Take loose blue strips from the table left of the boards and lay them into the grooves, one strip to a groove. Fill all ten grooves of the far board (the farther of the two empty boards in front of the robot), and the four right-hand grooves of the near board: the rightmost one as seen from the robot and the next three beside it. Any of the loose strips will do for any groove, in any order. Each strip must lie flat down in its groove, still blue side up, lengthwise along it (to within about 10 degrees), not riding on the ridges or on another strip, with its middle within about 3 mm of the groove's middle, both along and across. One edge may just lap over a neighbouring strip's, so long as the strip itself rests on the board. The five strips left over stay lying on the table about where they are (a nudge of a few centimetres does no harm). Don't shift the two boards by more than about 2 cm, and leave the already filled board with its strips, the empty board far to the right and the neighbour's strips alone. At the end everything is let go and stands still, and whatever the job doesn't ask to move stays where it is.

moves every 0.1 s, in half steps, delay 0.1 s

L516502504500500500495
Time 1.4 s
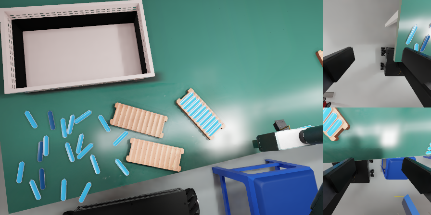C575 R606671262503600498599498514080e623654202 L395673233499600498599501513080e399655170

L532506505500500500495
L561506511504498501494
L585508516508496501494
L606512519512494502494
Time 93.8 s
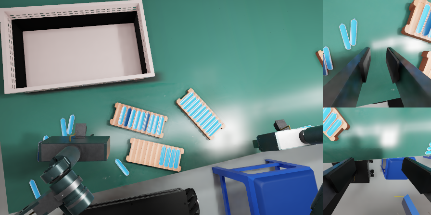C575 R606671262503600498599497514080e623654202 L467686263502596527600496507025e408645187

L411506417498466502500
L409506418497466504500
L411508419498472502500e469542419
L412510421500474502500e472538413
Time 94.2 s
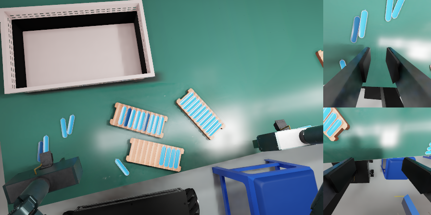C575 R606671262503600498599497514080e623654202 L449687247494596526596498529025e400654174

L431522432498478502500
L443530445498486502500
L463530464500492500500
L479530479
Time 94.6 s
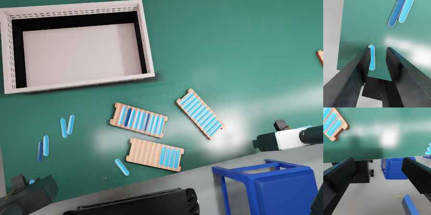C575 R606671262503600498599497514080e623654202 L433692233489596524590499543025e393659159

L491524491500498502500
L498518498502498502500
L500510500
L498504498
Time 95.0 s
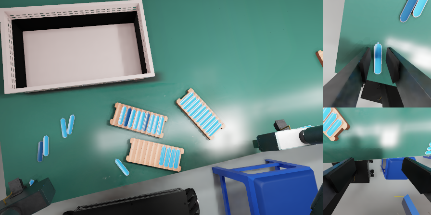C575 R606671262503600498599497514080e623654202 L432695233489596525590499544025e391660155

hold
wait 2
L502506500
L500512500
L500512500
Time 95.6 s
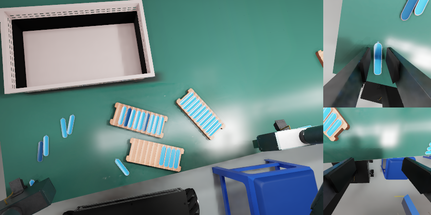C575 R606671262503600498599497514080e623654202 L433696233489596525590499544025e391660154

L500510500
L500506498500500500495
L500502498500500500495
L500502500500500500494
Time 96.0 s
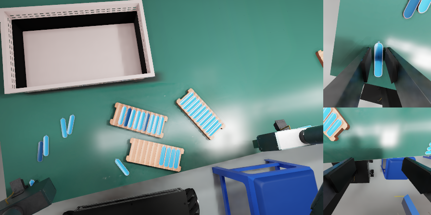C575 R606671262503600498599497514080e623654202 L432697233489596526590499545021e391660153

L497504495500500502494
L498500498500500500494
L500502500500500500494
L500500500500500500495
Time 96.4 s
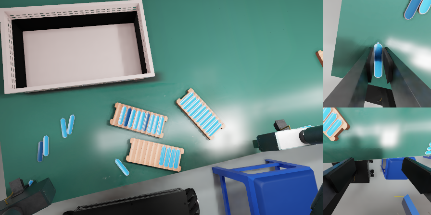C575 R606671262503600498599497514080e623654202 L432697233488596526589499545014e391660153

L500500500500500500495
L500502500500500500495
L502500500500500500495
L502484502500500500507
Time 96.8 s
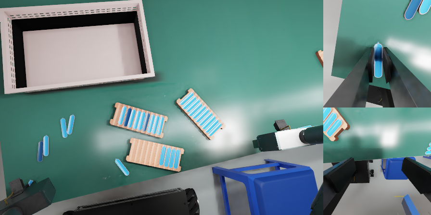C575 R606671262503600498599497514080e623654202 L432697233488596526589499545012e391660154

L502468502
L523454523500508500500
L542446544500516498500
L566462574503524496500
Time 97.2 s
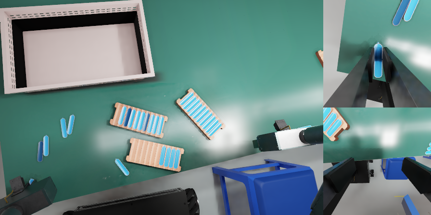C575 R606671262503600498599497514080e623654202 L436689237490596526592499539013e395658162

L585482595503528496500e559478581
L591488600501534496500e561472581
L595492598501538496500
L591492600502536498500
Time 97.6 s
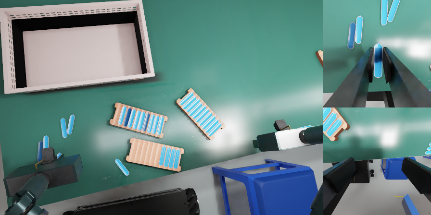C575 R606671262503600498599497514080e623654202 L454687255499596527598497517013e405653177

L591494598501538496500
L591496598501536496500
L589496598502534498500
L581498586500528498500
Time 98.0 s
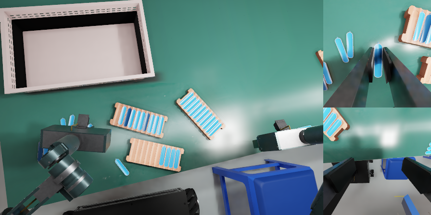C575 R606671262503600498599497514080e623654202 L474688276509596527599494488012e415641193

L568500576500520498500
L549506553500512498500
L532514533e522454529
L522514513e505470519
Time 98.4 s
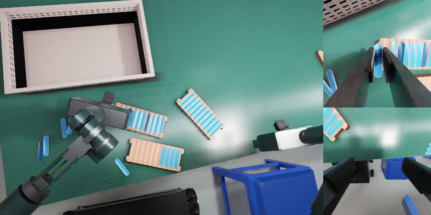C575 R606671262503600498599497514080e623654202 L488689290514596525596492475012e427629203

L512510500
L513510496
L510508497
L508506499
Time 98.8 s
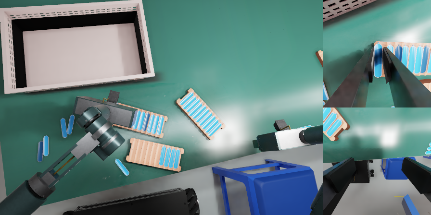C575 R606671262503600498599497514080e623654202 L491691291514596525596492475012e428626205

L506504499
L502502498
hold
hold
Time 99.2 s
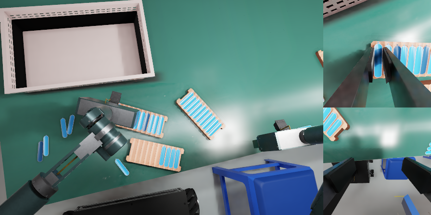C575 R606671262503600498599497514080e623654202 L492692290514596525596492475012e429626205

hold
L505502497500502500500
L505504495500504500500
L503504496
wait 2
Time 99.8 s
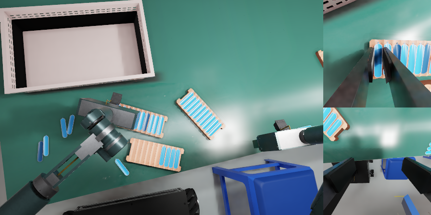C575 R606671262503600498599497514080e623654202 L493693290514596525596492474012e429626205

hold
L502498500
L504498499
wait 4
L500500500500500500514
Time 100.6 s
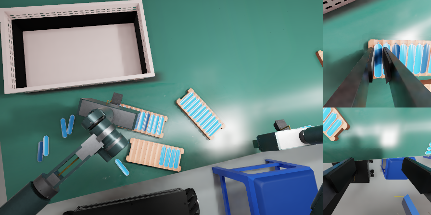C575 R606671262503600498599497514080e623654202 L493693290514596525596492473012e429626205

L500500500500500500512
hold
hold
hold
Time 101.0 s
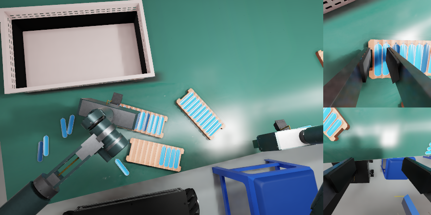C575 R606671262503600498599497514080e623654202 L493693290514596525596492473025e429627204

hold
L497482495
L495466491
L484450467505498495540
L469438445509496491540
L457440421512496488532
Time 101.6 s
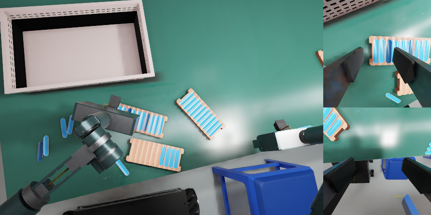C575 R606671262503600498599497514080e623654202 L491683284517595527596490474056e423631202

L453440406514494484516
L459456419510496487500
L469468437507498491500
L479480461505498495500e491534460
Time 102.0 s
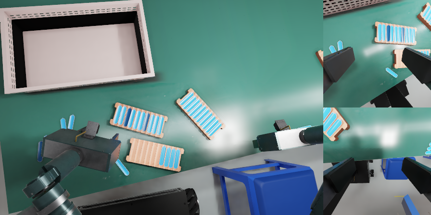C575 R606671262503600498599497514080e623654202 L482671267524590536596483476080e407643191

L487490476e510526471
L498496488
hold
hold
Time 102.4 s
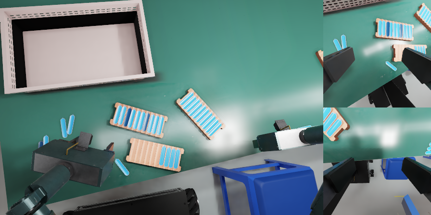C575 R606671262503600498599497514080e623654202 L479670262525589537596483477080e406647186

hold
hold
hold
hold
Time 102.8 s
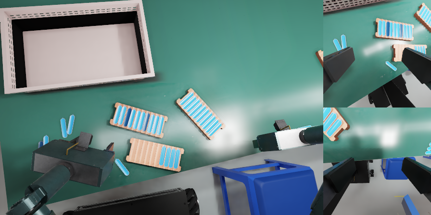C575 R606671262503600498599497514080e623654202 L479670262525589537596483477080e406647186

hold
hold
hold
hold
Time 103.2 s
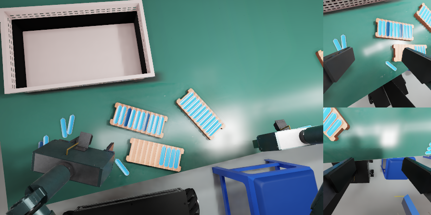C575 R606671262503600498599497514080e623654202 L479670262525589537596483477080e406647186

hold
hold
hold
hold
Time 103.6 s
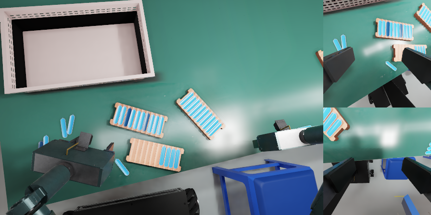C575 R606671262503600498599497514080e623654202 L479670262525589537596483477080e406647186

done
